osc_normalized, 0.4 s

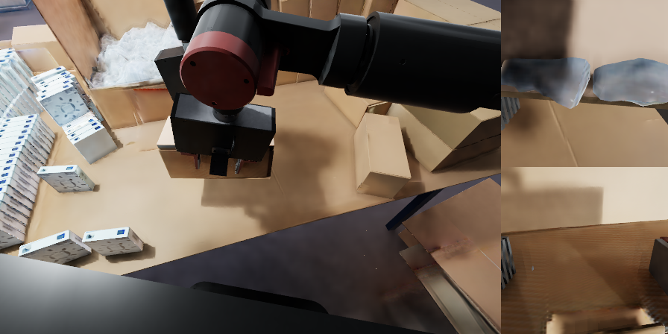R 379 114 176, 16 20 -97, -16 97 18, 70. L 492 139 183, -5 -19 -98, -15 97 -18, 69. Base. Head 10 52. Camera 105 9 539, 61 9 -79, 16 -99 1

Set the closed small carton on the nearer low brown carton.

[0.000, -0.004, 0.000, 0.000, 0.000, 0.000, -0.99, 0.002, -0.002, -0.001, 0.000, 0.000, 0.000, -1.00, 0.033, -0.123, 0.009, 0.000, 0.000]
